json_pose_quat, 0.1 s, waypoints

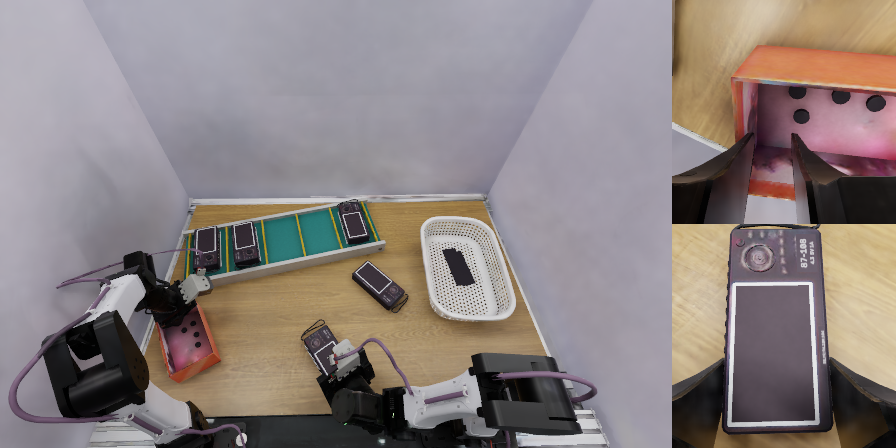R 138 -18 36, 76 45 -47, 51 -86 2, 76. L 294 419 52, 20 -19 -96, -85 -53 -7, 29. Camera -66 -8 887, 62 -3 -78, -5 -100 -1
{"right": {"position": [0.138, -0.018, 0.036], "rotation": [0.129, -0.824, -0.234, -0.500], "gripper": 0.076}, "left": {"position": [0.294, 0.419, 0.052], "rotation": [0.032, 0.863, -0.485, 0.135], "gripper": 0.029}}

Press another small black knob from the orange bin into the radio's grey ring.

{"right": {"position": [0.138, -0.017, 0.035], "rotation": [0.125, -0.824, -0.238, -0.498], "gripper": 0.061}, "left": {"position": [0.272, 0.410, 0.037], "rotation": [0.067, 0.865, -0.487, 0.105], "gripper": 0.028}}
